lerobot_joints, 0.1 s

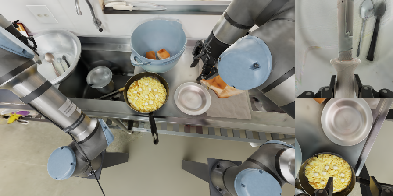R joints -49 -78 -104 -83 101 111, 379 -137 328, -6 19 -98, -94 -34 -1, 60. L joints -41 -125 -63 -97 91 3, 533 760 190, -18 -19 -97, 71 -70 1, 32. Camera 66 -3 763, 39 10 -91, 11 -99 -6
{"right_j1.pos": -49.5, "right_j2.pos": -78.3, "right_j3.pos": -103.9, "right_j4.pos": -83.0, "right_j5.pos": 100.7, "right_j6.pos": 110.9, "right_grip.pos": 69, "left_j1.pos": -41.1, "left_j2.pos": -125.0, "left_j3.pos": -62.8, "left_j4.pos": -97.4, "left_j5.pos": 90.7, "left_j6.pos": 2.7, "left_grip.pos": 36}

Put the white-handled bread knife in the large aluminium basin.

{"right_j1.pos": -61.7, "right_j2.pos": -72.5, "right_j3.pos": -106.0, "right_j4.pos": -89.9, "right_j5.pos": 98.7, "right_j6.pos": 95.9, "right_grip.pos": 69, "left_j1.pos": -38.8, "left_j2.pos": -130.3, "left_j3.pos": -67.8, "left_j4.pos": -86.8, "left_j5.pos": 92.6, "left_j6.pos": 9.8, "left_grip.pos": 0}
